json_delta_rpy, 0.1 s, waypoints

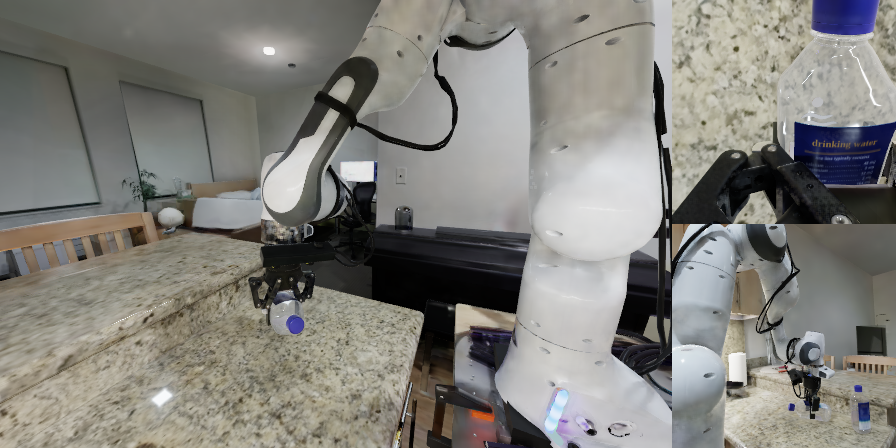R 475 81 66, -2 12 -99, 61 79 9, 58. Camera 167 445 387, 42 -87 -24, -90 -43 -2

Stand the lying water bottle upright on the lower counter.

{"arm": {"position": {"x": -15.1, "y": 6.5, "z": 25.0}, "rotation": {"roll": 7.5, "pitch": 5.4, "yaw": -1.2}, "grip": 0.21}}
